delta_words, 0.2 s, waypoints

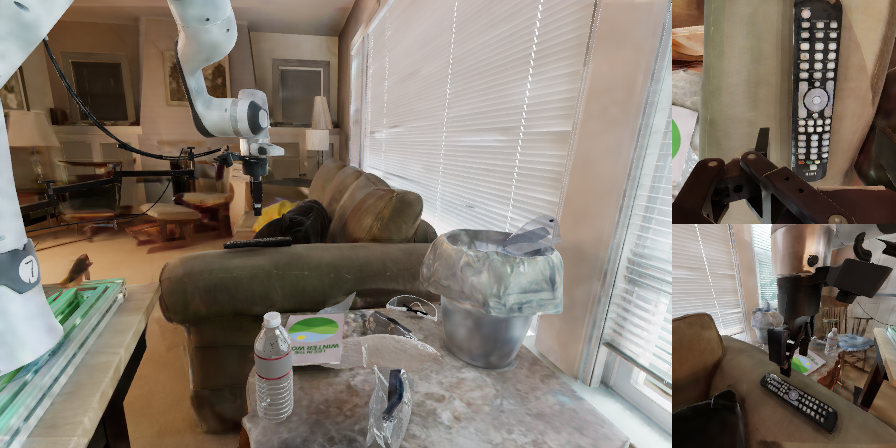R -238 221 986, 0 100 -1, -28 1 96, 78. Camera 483, 0 25 97, 100 -2 0

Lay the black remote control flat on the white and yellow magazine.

R left 2 down 40 away 8 tipnear 4 cw 1 tipright 1 open 1
